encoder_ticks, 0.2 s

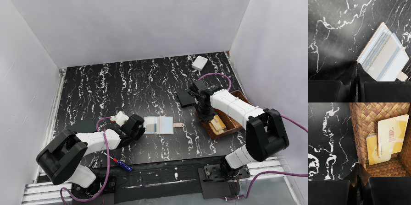R joints 20 85 57 -56 11 8, 235 -252 81, 17 -15 -97, 18 -97 18, 0. L joints -48 88 33 1 -21 -83, 252 69 18, 63 -18 -76, 49 -67 56, 0. Camera -143 26 891, 54 -4 -84, -10 -99 -2
2271,3012,2699,1415,2172,2135,0,1505,3046,2429,2057,1812,1099,0

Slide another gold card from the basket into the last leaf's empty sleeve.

2239,2977,2696,1385,2210,2087,0,1507,3059,2432,2042,1813,1100,0
